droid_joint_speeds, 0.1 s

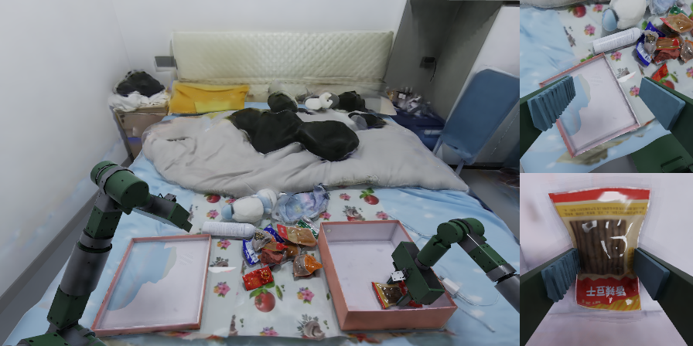R joints 131 -49 -123 -77 59 96 -73, 531 -438 24, 0 14 -99, 100 -1 -1, 60. L joints -120 -94 119 -116 -9 118 -12, 623 229 253, 39 -17 -90, -40 -92 0, 77. Torso joints 505. Base. Camera 136 -3 786, 80 -1 -59, -2 -100 0

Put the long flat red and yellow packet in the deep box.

[0.00, 0.00, 0.00, 0.00, 0.00, 0.00, 0.00, 0.32, 0.00, 0.00, 0.00, 0.00, 0.00, 0.00, 0.00, 0.11, 0.000, 0.000, 0.000, 0.00]
